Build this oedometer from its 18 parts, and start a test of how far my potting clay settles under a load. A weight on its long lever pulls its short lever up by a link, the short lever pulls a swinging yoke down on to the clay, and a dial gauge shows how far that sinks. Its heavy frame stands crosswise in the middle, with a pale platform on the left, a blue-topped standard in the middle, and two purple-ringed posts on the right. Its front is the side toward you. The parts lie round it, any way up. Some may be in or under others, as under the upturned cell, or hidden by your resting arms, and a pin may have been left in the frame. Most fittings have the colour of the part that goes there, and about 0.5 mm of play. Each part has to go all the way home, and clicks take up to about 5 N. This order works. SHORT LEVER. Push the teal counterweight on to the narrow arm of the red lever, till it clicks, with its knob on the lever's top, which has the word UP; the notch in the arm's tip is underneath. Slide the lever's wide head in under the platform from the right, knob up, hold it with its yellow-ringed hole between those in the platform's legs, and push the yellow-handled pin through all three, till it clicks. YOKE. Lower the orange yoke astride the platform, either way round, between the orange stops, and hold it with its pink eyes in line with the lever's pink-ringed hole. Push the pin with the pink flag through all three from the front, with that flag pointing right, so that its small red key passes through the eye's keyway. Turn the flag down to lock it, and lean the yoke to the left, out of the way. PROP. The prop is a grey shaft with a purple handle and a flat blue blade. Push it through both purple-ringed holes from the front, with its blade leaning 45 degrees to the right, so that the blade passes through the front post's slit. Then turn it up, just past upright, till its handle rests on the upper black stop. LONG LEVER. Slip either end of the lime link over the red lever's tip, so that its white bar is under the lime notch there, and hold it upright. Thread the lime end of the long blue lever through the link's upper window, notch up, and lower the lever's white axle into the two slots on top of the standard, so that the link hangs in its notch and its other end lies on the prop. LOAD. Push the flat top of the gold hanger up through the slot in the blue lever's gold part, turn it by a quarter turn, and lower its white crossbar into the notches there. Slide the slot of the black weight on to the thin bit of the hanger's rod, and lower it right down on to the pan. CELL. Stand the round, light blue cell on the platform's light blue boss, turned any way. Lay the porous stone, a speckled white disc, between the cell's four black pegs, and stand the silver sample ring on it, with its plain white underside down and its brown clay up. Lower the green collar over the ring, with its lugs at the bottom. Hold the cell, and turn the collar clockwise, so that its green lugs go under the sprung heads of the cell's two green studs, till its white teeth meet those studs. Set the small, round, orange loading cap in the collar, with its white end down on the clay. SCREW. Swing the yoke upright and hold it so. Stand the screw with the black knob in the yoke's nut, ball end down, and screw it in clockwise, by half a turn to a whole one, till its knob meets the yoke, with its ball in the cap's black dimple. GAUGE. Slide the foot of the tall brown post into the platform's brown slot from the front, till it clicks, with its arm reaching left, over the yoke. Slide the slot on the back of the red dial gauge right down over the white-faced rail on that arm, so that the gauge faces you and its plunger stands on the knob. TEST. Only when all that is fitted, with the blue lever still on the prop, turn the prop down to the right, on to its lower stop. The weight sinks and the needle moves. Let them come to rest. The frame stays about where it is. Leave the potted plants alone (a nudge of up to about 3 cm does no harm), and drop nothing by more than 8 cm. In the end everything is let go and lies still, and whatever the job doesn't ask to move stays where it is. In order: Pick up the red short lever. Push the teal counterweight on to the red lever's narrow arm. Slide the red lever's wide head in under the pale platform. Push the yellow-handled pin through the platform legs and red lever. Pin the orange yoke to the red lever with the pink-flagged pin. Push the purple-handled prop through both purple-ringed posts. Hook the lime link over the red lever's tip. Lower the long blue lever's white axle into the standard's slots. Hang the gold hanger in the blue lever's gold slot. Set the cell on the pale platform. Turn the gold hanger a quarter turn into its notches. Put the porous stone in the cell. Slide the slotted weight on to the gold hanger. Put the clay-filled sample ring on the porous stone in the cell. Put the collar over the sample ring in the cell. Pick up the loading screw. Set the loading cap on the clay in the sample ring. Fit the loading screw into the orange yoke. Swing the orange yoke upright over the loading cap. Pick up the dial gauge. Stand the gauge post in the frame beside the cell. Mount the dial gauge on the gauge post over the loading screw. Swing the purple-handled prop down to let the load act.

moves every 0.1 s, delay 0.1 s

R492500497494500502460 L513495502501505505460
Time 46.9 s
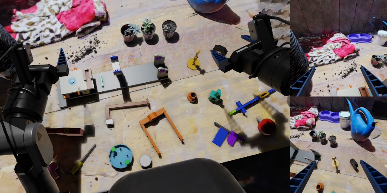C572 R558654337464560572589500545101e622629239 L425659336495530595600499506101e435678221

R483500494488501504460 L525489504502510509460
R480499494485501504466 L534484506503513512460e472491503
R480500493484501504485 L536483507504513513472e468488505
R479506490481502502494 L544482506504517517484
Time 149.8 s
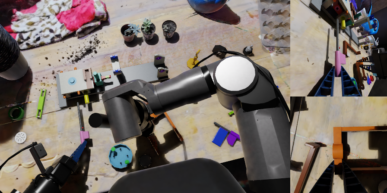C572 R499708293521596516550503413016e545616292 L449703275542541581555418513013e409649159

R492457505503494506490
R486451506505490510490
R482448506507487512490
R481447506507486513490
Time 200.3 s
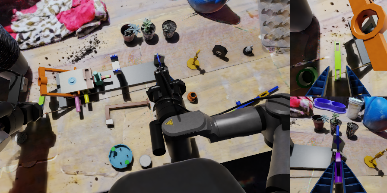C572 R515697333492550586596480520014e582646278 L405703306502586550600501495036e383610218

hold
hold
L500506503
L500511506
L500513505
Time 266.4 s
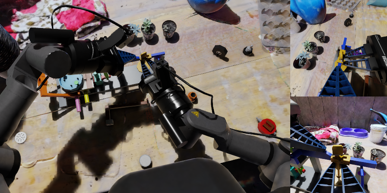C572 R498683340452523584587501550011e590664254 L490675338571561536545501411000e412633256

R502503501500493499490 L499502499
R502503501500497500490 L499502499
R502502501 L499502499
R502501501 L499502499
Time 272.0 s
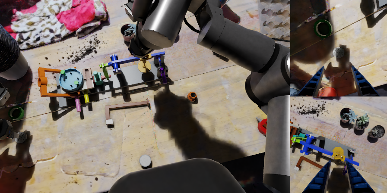C572 R500667339484596524582500558033e566611292 L390694280500600501598500482060e383607219

L502523502499498501500
L503513502
L502503503
L501499504
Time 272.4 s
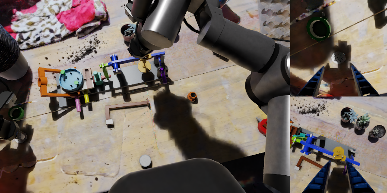C572 R499668338483596523581500558033e566611292 L390701279499600499599501483060e384611221

L502499504
L502498503
L502498503
L502498503
L502499502
L501499502
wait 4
R500505502
R499510503
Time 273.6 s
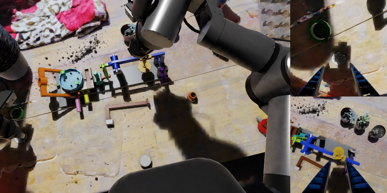C572 R500668339483596524582500558033e566611292 L390701280499600500599501483060e384611221

R498512502
R498509500
R499507500
R499507500
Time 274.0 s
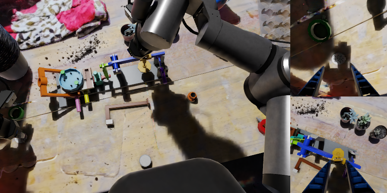C572 R499671340483596524582500558033e565613292 L390701280499600500599501483060e384611221

R498508500500499499500
R498507500
R499507500
R499506500
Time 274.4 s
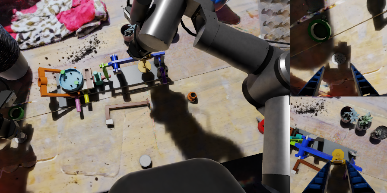C572 R499673340484596524581499558033e564613292 L390701280499600500599501483060e384611221

R499505500500499500467
R499503499500499500467
R500502499500500500480
R500502499499500500481
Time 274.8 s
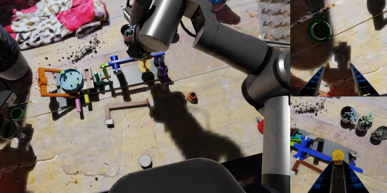C572 R498674340484596524581499558019e564614292 L390701280499600500599501483060e384611221

R500502499499499500482
R500502499500500500482
hold
hold
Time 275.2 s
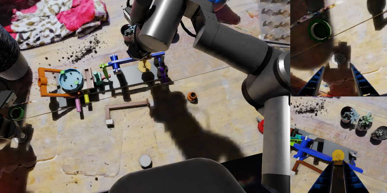C572 R498674340483596524581499558019e564614292 L390701280499600500599501483060e384611221

hold
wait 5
R500500499499491500490
R500499499499483500490
R501499500499482501490
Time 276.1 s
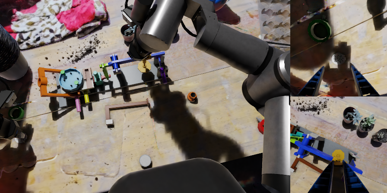C572 R498674340482596522575499566019e565614292 L390701280499600500599501483060e384611221

R501499500499482501490
R501499500500482500490
R501499500500482500490
R501499500499482501490
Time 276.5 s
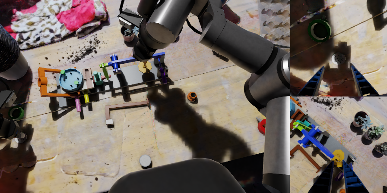C572 R498674340476596516554499584019e566615292 L390701280499600500599501483060e384611221

R501500500499482501490
R500500500500482500490
R499499499500482500490
R499499499499481500490
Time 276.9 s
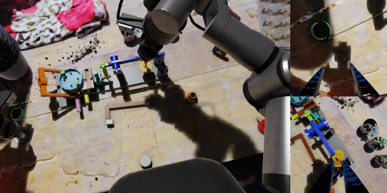C572 R499674340473596509529499596019e565615292 L390701280499600500599501483060e384611221

R499499499499481501490
R499499499499482501490
R499499499500482500490
R499500499500482500490
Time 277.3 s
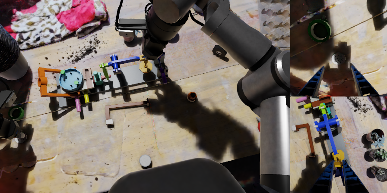C572 R499674340471596500501500600019e562615293 L390701280499600500599501483060e384611221

R499500499499481500490
R499502500499488500490
R499503500500495500490
R500502500
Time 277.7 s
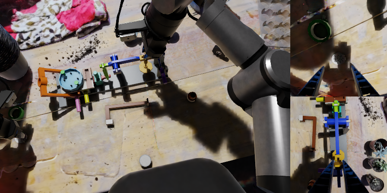C572 R499675340472596494480500598019e557614293 L390701280499600500599501483060e384611221

hold
hold
hold
Le502485503
Le504478506
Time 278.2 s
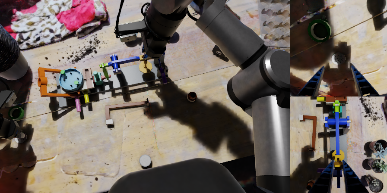C572 R499675340472596494479500598019e557614293 L391701280500600500599500483060e384610222

L496498499
L499498501
L501498504
L501499502
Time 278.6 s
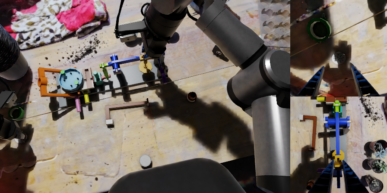C572 R499675340472596494479500598019e557614293 L390701280499600499599501483060e385606223

L501498502
L501498501
hold
hold
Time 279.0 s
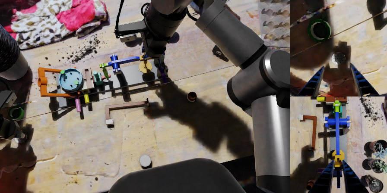C572 R499675340472596494479500598019e557614293 L390701280499600500599501483060e385605223

hold
hold
L500508500
L501515499501501499500
